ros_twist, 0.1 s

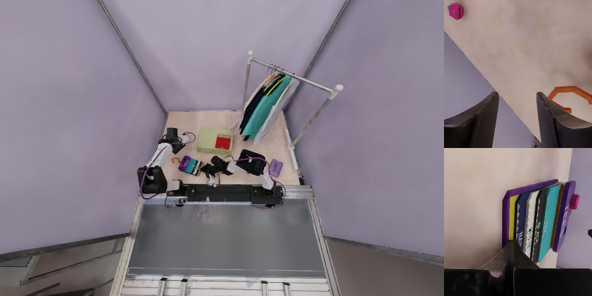R 153 170 17, -19 88 -44, 9 47 88, 0. L 289 375 111, 43 20 -88, -60 -66 -44, 41. Camera -164 -15 962, 47 3 -88, 1 -100 -3

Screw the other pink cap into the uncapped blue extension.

right_twist: {linear: {x: 0.000, y: 0.000, z: 0.000}, angular: {x: 0.00, y: 0.00, z: 0.00}}
right_gripper: {position: 0.000}
left_twist: {linear: {x: 0.133, y: 0.083, z: -0.032}, angular: {x: -0.51, y: -0.92, z: 1.29}}
left_gripper: {position: 0.042}
